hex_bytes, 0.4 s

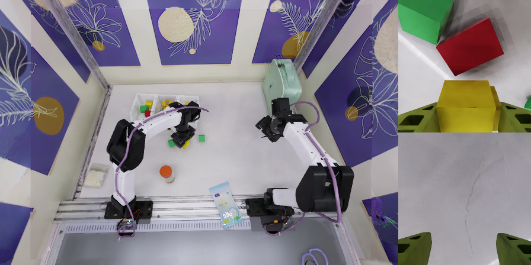R 298 728 434, 0 91 41, 70 29 -65, 50. L -83 795 413, -1 100 -1, 67 2 75, 40. Camera 853, -1 86 51, 100 1 0

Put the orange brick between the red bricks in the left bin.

800800800800800800754A0B7E36B97E58736D7B14
